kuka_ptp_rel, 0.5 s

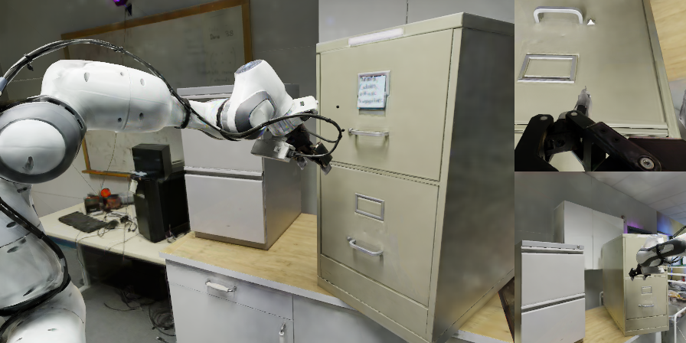R joints -30 -9 11 -111 -1 140 4, 622 -222 433, 57 -23 -79, 38 92 0, 80. Camera -176 -545 642, 81 53 -24, 53 -84 -5

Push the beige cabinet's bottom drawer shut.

END
